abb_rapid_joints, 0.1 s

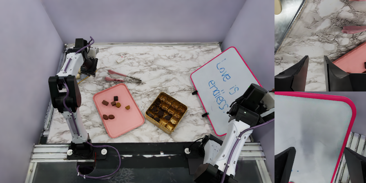R joints -35 40 47 -42 31 21, 138 -490 219, 28 -82 -50, -95 -32 0, 88. L joints 2 114 95 -49 8 13, 436 311 96, 36 -11 -92, -21 -98 3, 27. Camera -176 45 953, 50 0 -87, -1 -100 0
T_ROB_R: MoveAbsJ [-34.7,40.1,46.5,-41.7,31.3,20.6], vmax, fine, tool0;
T_ROB_R: g_MoveTo 88.4;
T_ROB_L: MoveAbsJ [1.8,113.9,95.1,-49.3,7.5,12.8], vmax, fine, tool0;
T_ROB_L: g_MoveTo 27.4;

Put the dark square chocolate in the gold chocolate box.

T_ROB_L: MoveAbsJ [-8.4,104.9,80.6,-44.4,-2.5,-6.8], vmax, fine, tool0;
T_ROB_L: g_MoveTo 27.6;
